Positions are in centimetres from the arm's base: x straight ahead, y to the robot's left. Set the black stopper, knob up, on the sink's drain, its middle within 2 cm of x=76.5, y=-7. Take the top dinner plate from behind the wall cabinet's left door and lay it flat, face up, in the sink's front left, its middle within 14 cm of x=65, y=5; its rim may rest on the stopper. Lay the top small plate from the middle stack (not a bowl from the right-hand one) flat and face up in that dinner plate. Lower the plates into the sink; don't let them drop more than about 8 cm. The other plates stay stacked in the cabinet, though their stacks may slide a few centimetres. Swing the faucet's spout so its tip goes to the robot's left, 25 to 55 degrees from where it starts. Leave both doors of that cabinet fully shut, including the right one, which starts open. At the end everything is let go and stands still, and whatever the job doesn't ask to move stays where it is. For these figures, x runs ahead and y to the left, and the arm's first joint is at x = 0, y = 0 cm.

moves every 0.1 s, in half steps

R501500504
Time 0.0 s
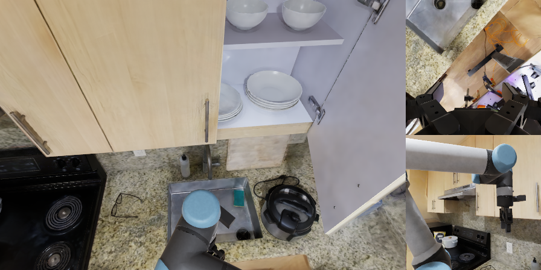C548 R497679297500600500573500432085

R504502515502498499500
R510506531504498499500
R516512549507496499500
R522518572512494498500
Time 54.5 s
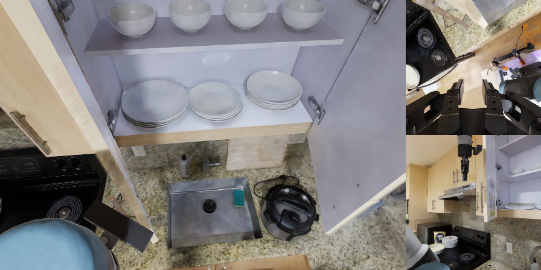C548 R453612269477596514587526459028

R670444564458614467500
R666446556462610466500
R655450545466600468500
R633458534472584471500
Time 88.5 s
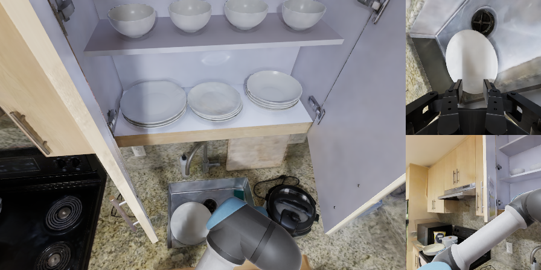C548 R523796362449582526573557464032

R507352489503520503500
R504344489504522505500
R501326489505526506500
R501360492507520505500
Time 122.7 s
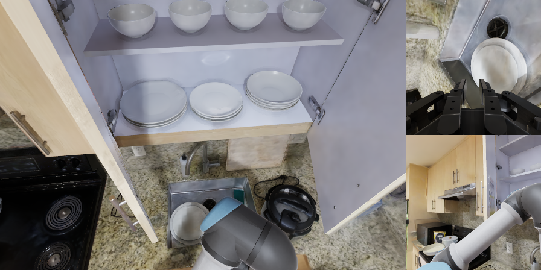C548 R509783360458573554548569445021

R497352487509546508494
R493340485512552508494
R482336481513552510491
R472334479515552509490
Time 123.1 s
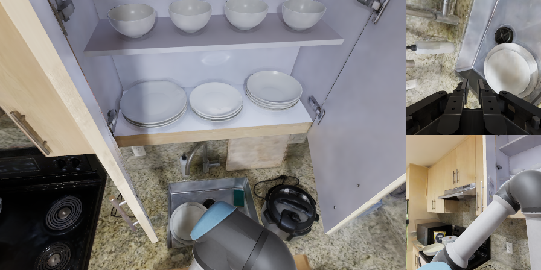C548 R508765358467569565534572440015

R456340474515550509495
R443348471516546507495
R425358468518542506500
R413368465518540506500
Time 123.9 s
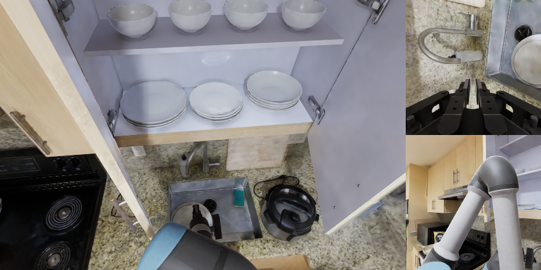C548 R489734351488558581511582443010

R431452476511512501500
R445464480508508501500
R451470483507506499500
R455474485506506501500
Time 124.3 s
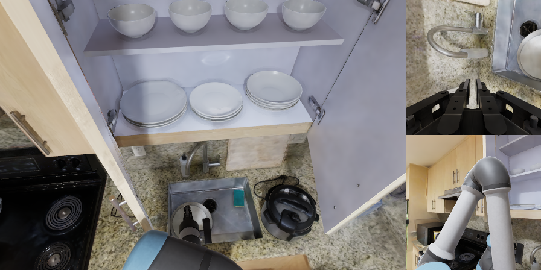C548 R481729348491555583508584446010

R457476486506506501500
R462478487506506501500
R463478486506506501495
R462478487506506501495
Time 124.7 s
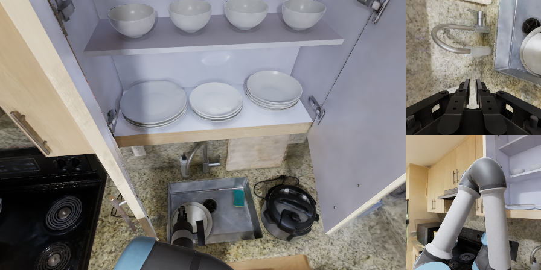C548 R476727347493553585506585448010

R460478486507506499495
R459478487507504499490
R459476487507504499500
R457476486506504501500
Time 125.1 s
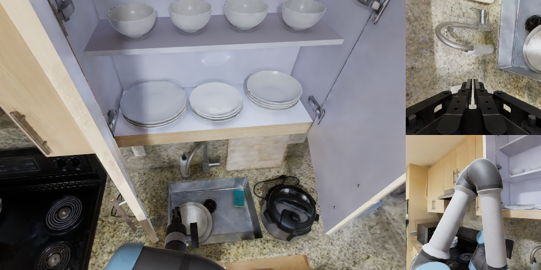C548 R472725345494551586505586450005

R457476486506506501500
R463478486506506501504
R463478486506506501500
R462478487506506501500
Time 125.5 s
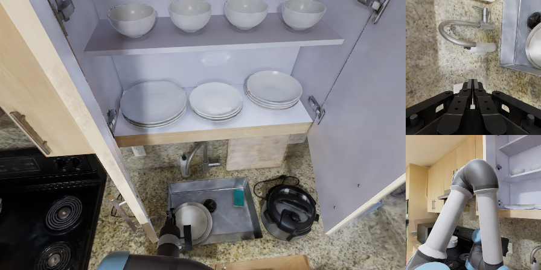C548 R467722344496549587504587451003

R460476489507504499500
R460476489507504499500
R459476487507504499500
R459476487507506499500
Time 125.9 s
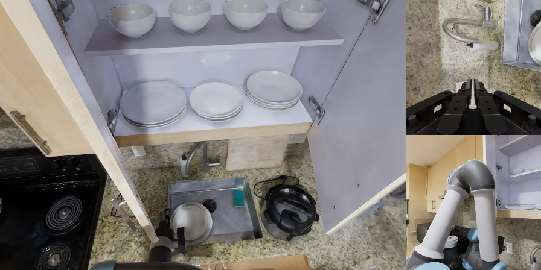C548 R462720342498547588503588453005

R457474488506506501495
R463476489506506501514
R463476489506506501496
R463478489506504501500
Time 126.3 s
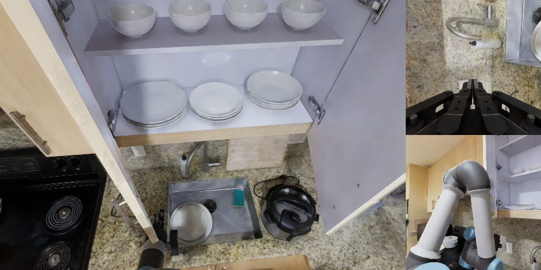C548 R457718341500545589502589455001

R460478489506504501500
R460478489506504501489
R457476488507506499500
R457476488507506499500
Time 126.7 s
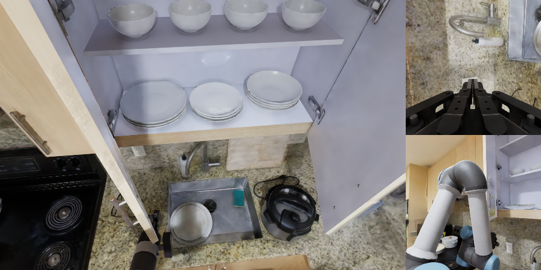C548 R452715339501543590501590457002

R457476488507506499500
R463478489506506501500
R463478489506506501498
R463476489506506501498
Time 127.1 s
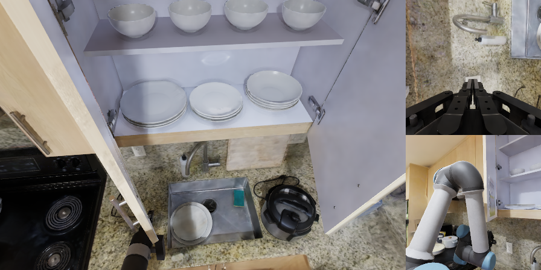C548 R447713338504540591500591459002

R462474487506506501498
R462474487506506501498
R459472487506506501498
R459472487507506499498
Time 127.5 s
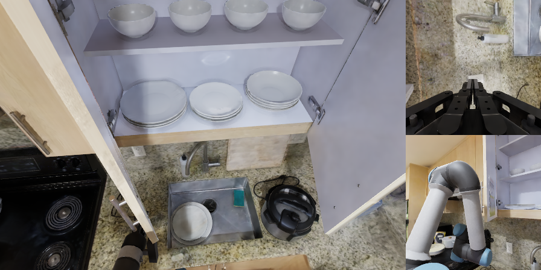C548 R443711336505539592499592461002

R459472487507506499498
R459472487507506499498
R468476490506506501498
R452456482508510501498
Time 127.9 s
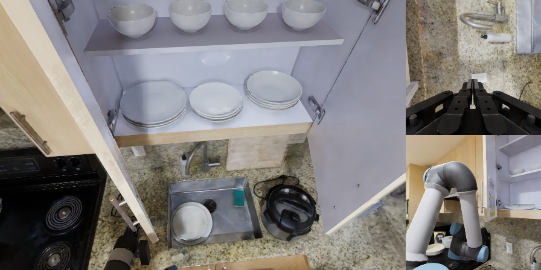C548 R437707335508536593498593464002

R436436475513516500498
R432414470516524497490
R434396466519528498498
R455384467519532498498
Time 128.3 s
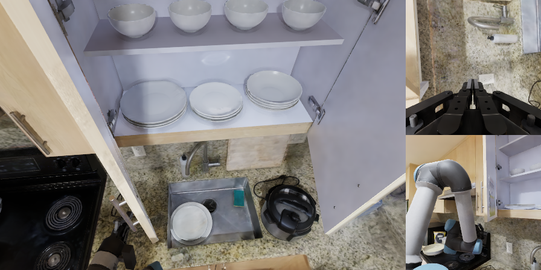C548 R431701332514532594497595469002

R475376469519534498498
R506362472517538496500
R530352476517542496500
R551340477516546495500
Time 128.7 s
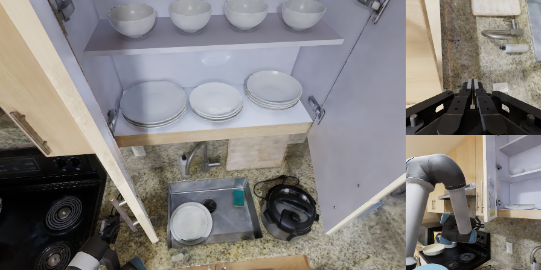C548 R428686329529524593494597476001

R565332478516548495499
R553368483513538497499
R540406489509526498499
R524444491504516499499
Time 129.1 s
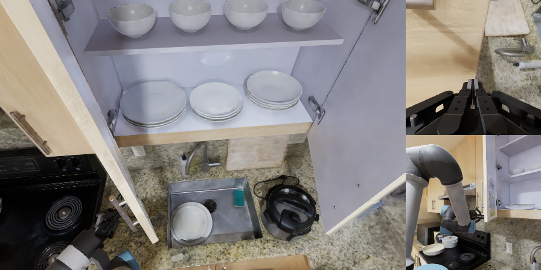C548 R435668326546518587492598484001

R512470496503508500499
R506484498
R504490499
R502494499
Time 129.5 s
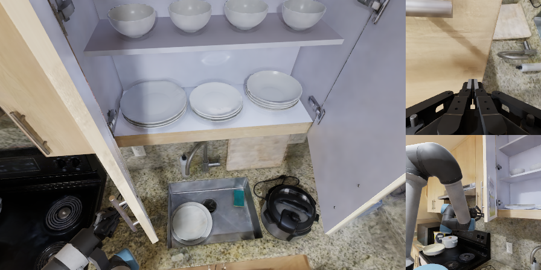C548 R436665326548517586492598485001

hold
hold
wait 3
R511502507
R520502512
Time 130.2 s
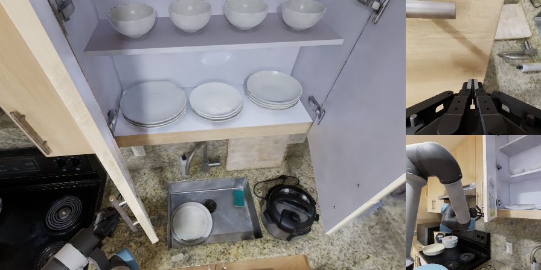C548 R436665326548517586491599485001

R531502516
R536502520499498498499
R542502520499496498499
R543502522499494498499
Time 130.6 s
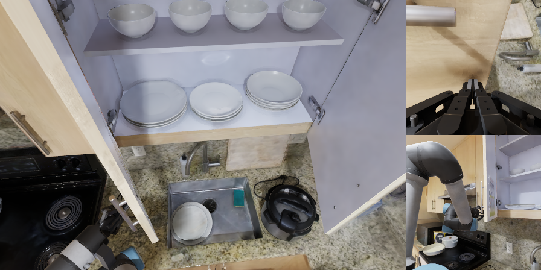C548 R440665328548517586491598485001

R544502523500492500499
R544502523500492500499
R547502524500492500499
R547502524500492500499
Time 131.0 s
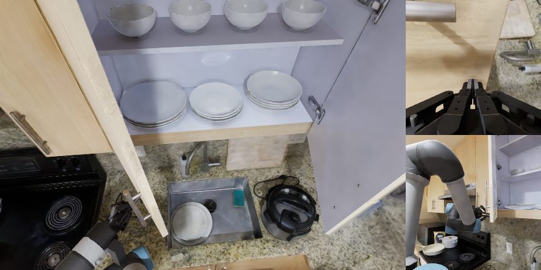C548 R445665331544517588492598485001

R547502524500492500499
R544502523500492500499
R543502524500492500499
R541502526500490500499
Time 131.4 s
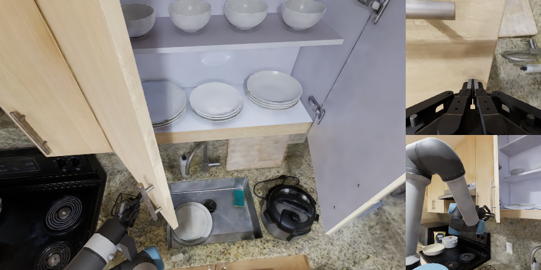C548 R450665334541517590492598484001

R543502527499490498499
R541502529499490498499
R542502530499492498499
R542502530500492500499
